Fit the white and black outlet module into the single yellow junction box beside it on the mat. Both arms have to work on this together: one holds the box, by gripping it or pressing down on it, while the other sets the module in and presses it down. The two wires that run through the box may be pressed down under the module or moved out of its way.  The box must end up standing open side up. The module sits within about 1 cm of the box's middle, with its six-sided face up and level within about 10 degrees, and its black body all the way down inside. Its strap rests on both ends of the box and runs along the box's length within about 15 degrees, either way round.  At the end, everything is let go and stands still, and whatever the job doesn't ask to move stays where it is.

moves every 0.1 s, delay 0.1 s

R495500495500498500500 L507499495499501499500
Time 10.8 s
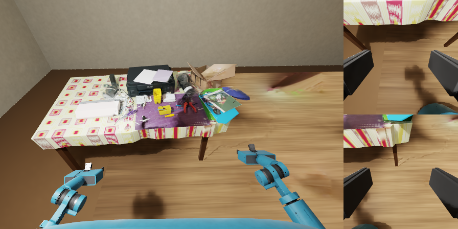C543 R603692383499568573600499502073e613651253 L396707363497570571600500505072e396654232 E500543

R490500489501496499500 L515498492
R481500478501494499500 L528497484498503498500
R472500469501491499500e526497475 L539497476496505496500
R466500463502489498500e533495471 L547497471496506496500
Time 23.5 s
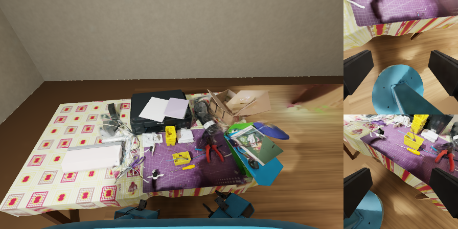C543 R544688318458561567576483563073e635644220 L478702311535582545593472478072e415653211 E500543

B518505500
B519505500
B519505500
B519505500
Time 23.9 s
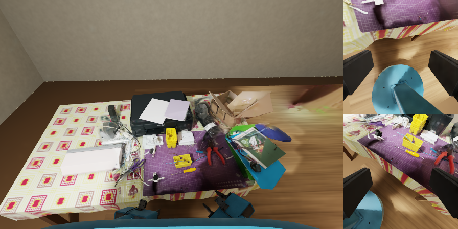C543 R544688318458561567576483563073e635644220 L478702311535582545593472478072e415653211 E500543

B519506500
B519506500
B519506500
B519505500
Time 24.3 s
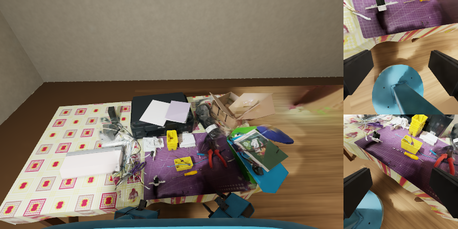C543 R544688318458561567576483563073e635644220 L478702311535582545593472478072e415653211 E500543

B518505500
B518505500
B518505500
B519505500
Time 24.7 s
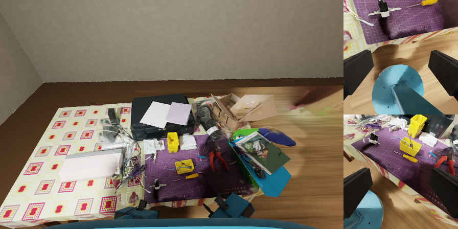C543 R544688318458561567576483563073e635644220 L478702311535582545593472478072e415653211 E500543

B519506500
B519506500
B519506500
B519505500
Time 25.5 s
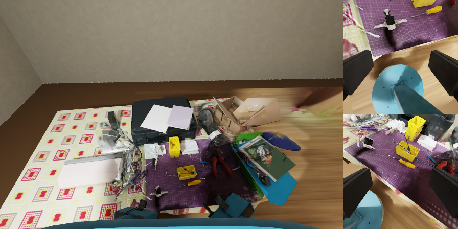C543 R544688318458561567576483563073e635644220 L478702311535582545593472478072e415653211 E500543

B519506500
B518506500
B518505500
B518505500
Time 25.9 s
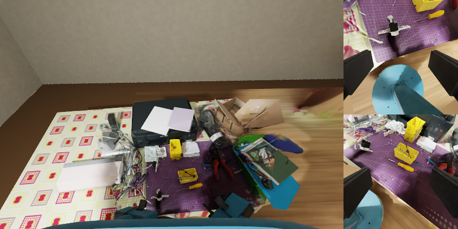C543 R544688318458561567576483563073e635644220 L478702311535582545593472478072e415653211 E500543

B519505500
B519505500
B519505500
B519506500
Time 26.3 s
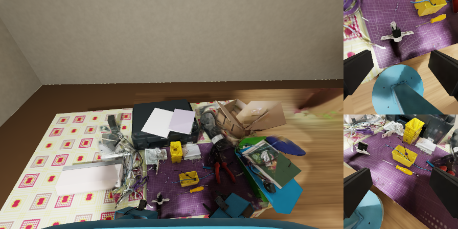C543 R544688318458561567576483563073e635644220 L478702311535582545593472478072e415653211 E500543

B519506500
B519506500
B519505500
B514504500
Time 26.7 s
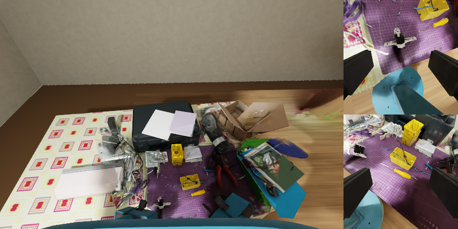C543 R544688318458561567576483563073e635644220 L478702311535582545593472478072e415653211 E500543

B509503500
hold
hold
hold
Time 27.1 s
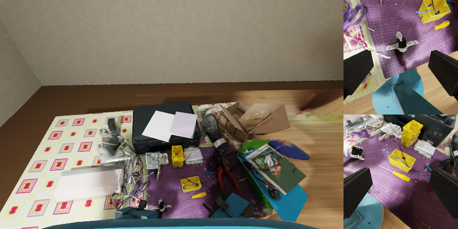C543 R544688318458561567576483563073e635644220 L478702311535582545593472478072e415653211 E500543

hold
L504507505500497500500
L508514510500494500500
L514522517500489501494e517500512
L518529522500485501494e524499517
L515523518501490501495
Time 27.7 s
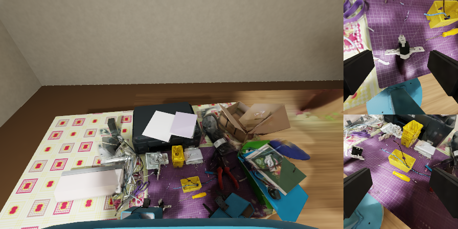C543 R544688318458561567576483563073e635644220 L483710316528582550596473491069e421653214 E500543

L511516512500493501500
L504506506500496500500e500501511
Le490503509
hold
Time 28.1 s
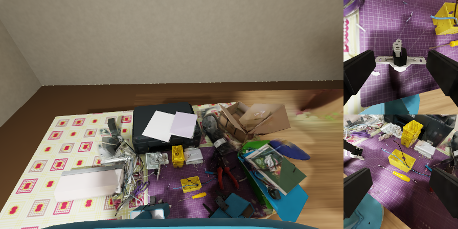C543 R544688318458561567576483563073e635644220 L486716321523582553596474500066e427652218 E500543

hold
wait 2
L503506504500500500495
L505511508500500500495
L505512509500500500491e488504523
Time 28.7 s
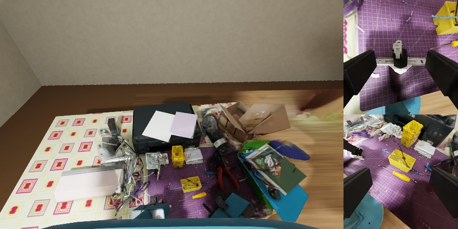C543 R544688318458561567576483563073e635644220 L487717322523582553596474499064e425653220 E500543

L504513509500500500491e483505526
L503511509500501500491
L502511508500500500491
L501505504500500500491
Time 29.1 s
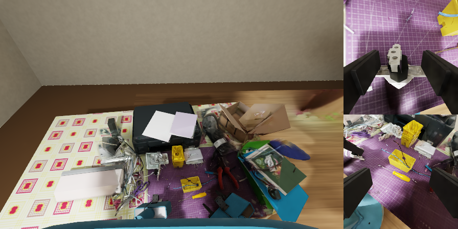C543 R544688318458561567576483563073e635644220 L489723326523582552596473499052e422654228 E500543

L500501500500500500491e493501507
L500500500500500500491e493501506
L499500500500500500491
L500500500500500500491
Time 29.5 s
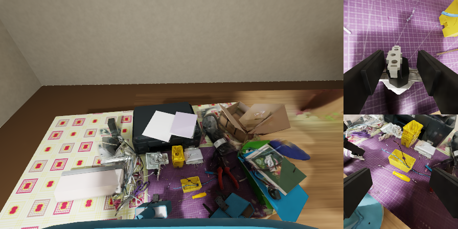C543 R544688318458561567576483563073e635644220 L489723327523582553596473499040e421654230 E500543

L500500500500500500491
L500499500500500500491
L500500500500500500491
L500500500500500500491
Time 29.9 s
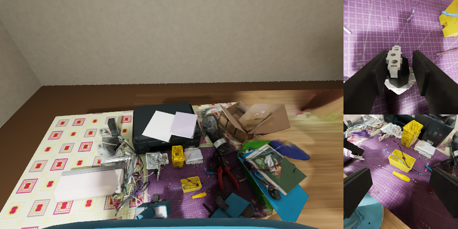C543 R544688318458561567576483563073e635644220 L489723327523582553596473499028e421654230 E500543

L500500500500500500491
L500500500500500500491
L500499500500500500491
L500499500500500500495
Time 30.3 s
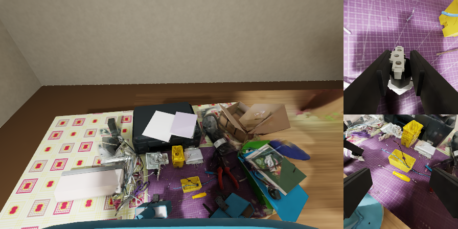C543 R544688318458561567576483563073e635644220 L489723327523582553596473499022e421654230 E500543

L500500500500500500495
L500500500500500500495
L499500500500500500505
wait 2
L500492500
L500484500
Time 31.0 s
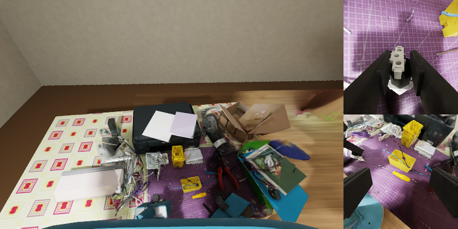C543 R544688318458561567576483563073e636644220 L489723327523582553596473499022e421654231 E500543

Re506499508 L501476502495497495500
Re507498510 L501470504490494491500e495500519
L501475507483491485500e492500530
L501481511479489481500
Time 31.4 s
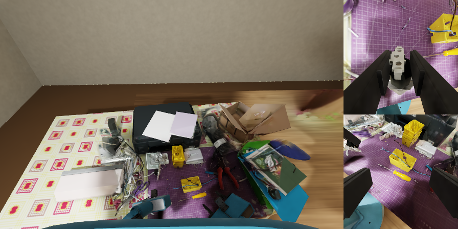C543 R544688317458561567575483563073e637644222 L489714327526584547594467507022e420654233 E500543

L499483514479488481500
L499486513478487480500e487496534
R493499502501497500500 L501487512478487479500e481496534
R486499503503494499500 L499488512478488481500
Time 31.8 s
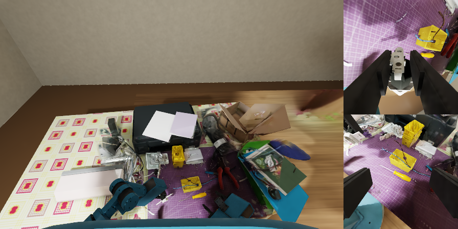C543 R543688318457561567575483564073e637644223 L490707331550584522573445542022e416653248 E500543

R475497506506490498500 L498488512478488481500
R464497507509486497500 L499487513478487480500
R455496510511483496500e497503546 L499490511481489483500e485494520
R448495512512480495500e496501559 L499491509483491485500e483495518
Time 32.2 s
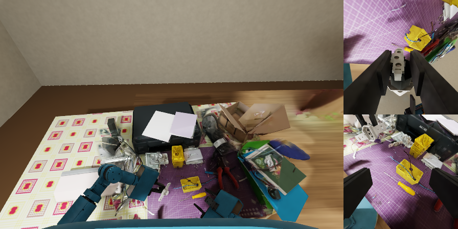C543 R530687320447556564562473574073e635645232 L490702335571570507545446571022e412651258 E500543

R446494514513479495493 L499493507488494490500
R450496515512481496493 L499496505493496494500
R457502515509487497493e483495550 L499498503497498497500
R465506517506492498495e482495544 Le491499503
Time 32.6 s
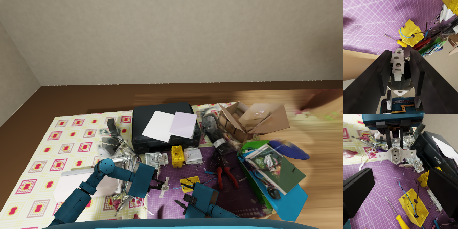C543 R508686325433549556537456582066e630646254 L490700338580560503532453582022e408650263 E500543

R479507513503495499500 Le489499502
R489505511
R495503505
hold
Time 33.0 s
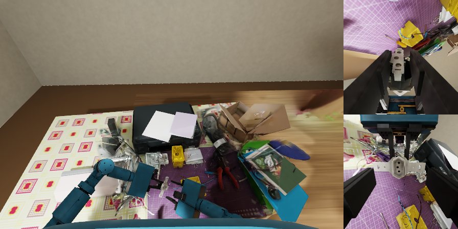C543 R499689329430547554531453582063e624645264 L489700338580560503532453583022e406650263 E500543

hold
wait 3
R496506502501501501493
R493512505503501503493
R492512507502500503485
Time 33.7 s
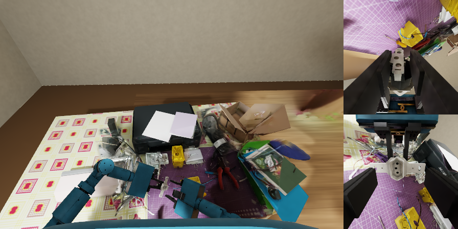C543 R498690330430545555532451581059e621646262 L489700338580560503532453583022e406650263 E500543

R490511507501500501485
R490507508501501501488
R492505507500501500493
R495502503500500500485
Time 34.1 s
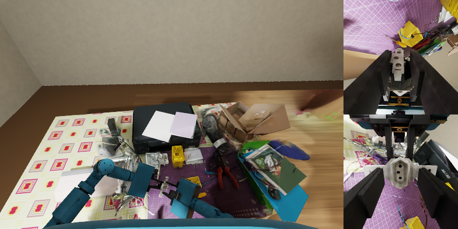C543 R494695333429543556534451580041e615649257 L489700338580560503532453583022e406650263 E500543

R498500501500500500485
R500500500500500500485
R500499499500500500485
R500500500500500500487
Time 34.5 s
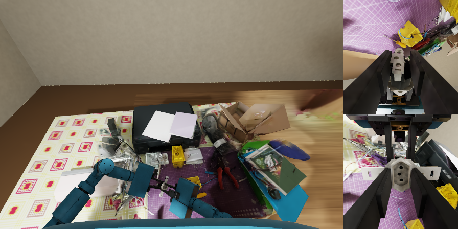C543 R493695334429543556534451580023e613649257 L490699338580560503531453583022e406650263 E500543

R499500500500499500493
R501500500500500500493
R501499500500500500493
hold
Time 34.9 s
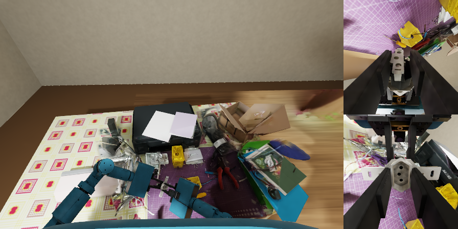C543 R493695334429543556534451580023e613649257 L489699338580560503531453583022e406650263 E500543

hold
hold
hold
L500500500500500500525
L500500500500500500525
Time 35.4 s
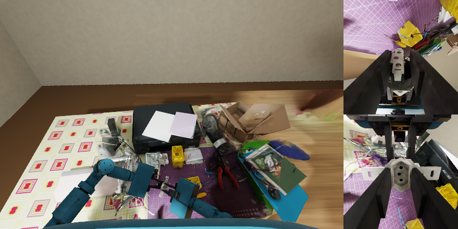C543 R493695334429543556534451580023e613649257 L490699338580560503531453583027e406650263 E500543

L500500500500500500514
hold
hold
hold
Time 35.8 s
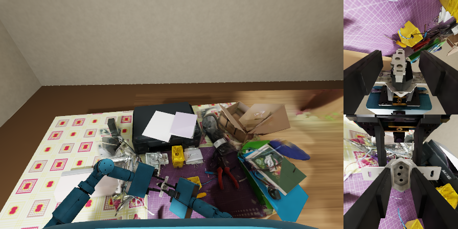C543 R493695334429543556534451580023e613649257 L490700338580560503531453583047e405650264 E500543

L492497502
L483495504
L472493507506504501500
L465492509512508502500
R503501502497504499490 L475496507521513503507
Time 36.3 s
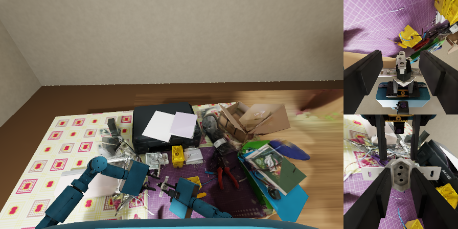C543 R493695334429543556534451580023e614648258 L481697339580560503536449578047e400649264 E500543

R507501504493507498490 L488499503528519503507
R512501506487512497490 L493502500528520503508
R517502508483516496490 L495502500529520503505
R521501510480519495490 L497502499529520503507
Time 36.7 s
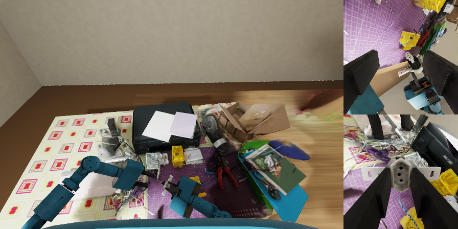C543 R498696336440554559545462581022e613647264 L475696342578562507556426537057e391648265 E500543

R523501512477522494490 L497502500529520504505
R521499512477522494490 L501504500529520504506
R522499512477523495490 L505506500528520503505
R521499512477523495490 L510510500528520503505
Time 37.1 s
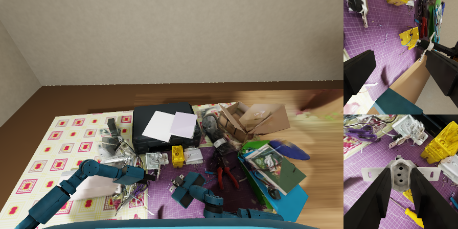C543 R508698340463577552565481574022e606644273 L475696342577562511563423489066e386647265 E500543

R522500513477523494490 L515513501529520503500
R522499513477523494490 L524517501529519503500
R521499512476523495490 L531521501528520503500
R518499512480520495490 L539525501528520504500
